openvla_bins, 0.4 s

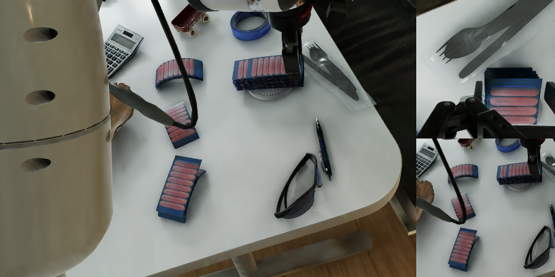R 177 -152 903, 25 57 78, -14 82 -55, 70. Camera 717, -25 -57 -78

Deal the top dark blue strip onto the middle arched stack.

130 128 127 128 128 128 199
